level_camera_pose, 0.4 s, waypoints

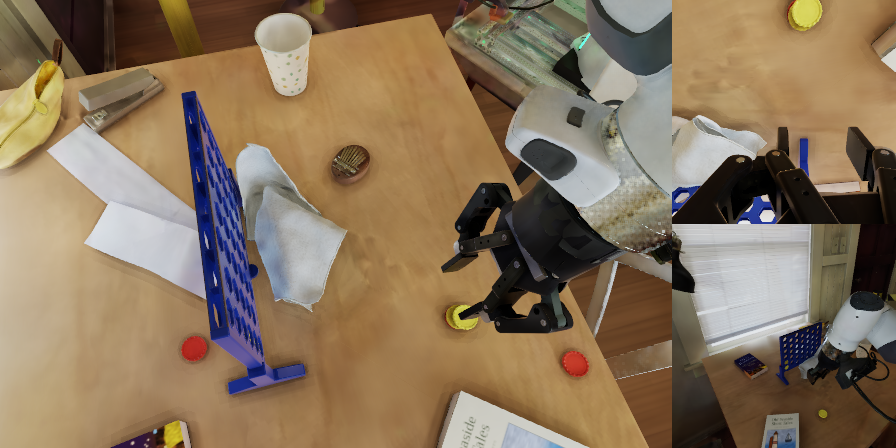R 124 422 134, -36 93 -9, 24 0 -97, 47. Camera 587, -1 90 44, 100 1 0
R531606283464593491524500403047

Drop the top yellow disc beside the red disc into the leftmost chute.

R540633285500600500524500403047
